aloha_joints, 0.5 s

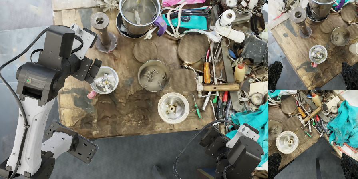R joints 7 69 81 -69 2 8, 284 -202 364, 54 3 -84, -3 -100 -5, 93. L joints 13 77 100 -84 6 10, 277 278 405, 48 0 -88, 2 -100 1, 94. Camera 175 55 1188, 12 6 -99, 50 -86 1
[0.230, 1.352, 1.743, -1.471, 0.109, 0.175, 1.00, 0.121, 1.202, 1.409, -1.200, 0.040, 0.144, 0.99]

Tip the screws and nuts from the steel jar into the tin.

[0.230, 1.352, 1.743, -1.471, 0.109, 0.175, 1.00, -0.214, 1.348, 1.735, -1.467, -0.121, -0.207, 1.00]
